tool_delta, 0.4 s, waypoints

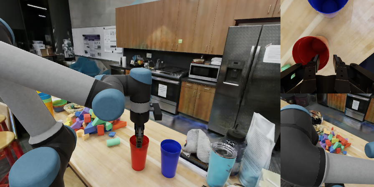R 3 388 502, -1 100 6, 4 6 -100, 30. Camera 562, 1 33 94, 100 -2 0

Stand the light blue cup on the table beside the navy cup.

R500497479500500500501
